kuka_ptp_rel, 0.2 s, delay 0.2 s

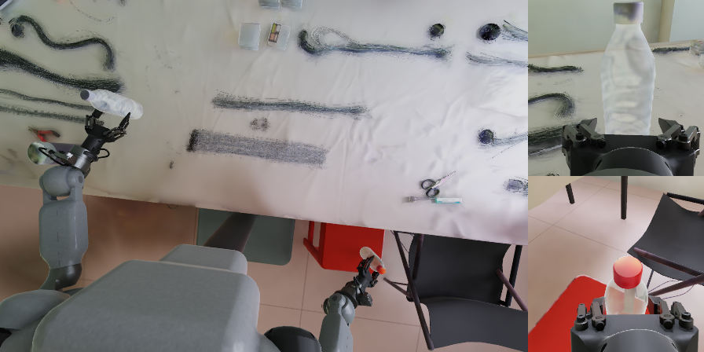R joints 61 -72 -138 67 71 24 2, -88 -620 -153, 36 -61 -70, -86 -50 0, 58. L joints 88 -60 -52 -95 -20 9 31, 432 409 99, 88 -24 -42, -26 -97 0, 89. Camera 327 -165 927, -8 6 -99, 10 -99 -7

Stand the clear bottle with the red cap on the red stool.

R: PTP_REL {A1 0.37, A2 -0.03, A3 -0.08, A4 -0.55, A5 -0.01, A6 0.08, A7 -0.25}
R: GRIP(16.8)
L: PTP_REL {A1 -0.79, A2 -0.02, A3 0.59, A4 0.51, A5 0.23, A6 0.04, A7 -0.22}
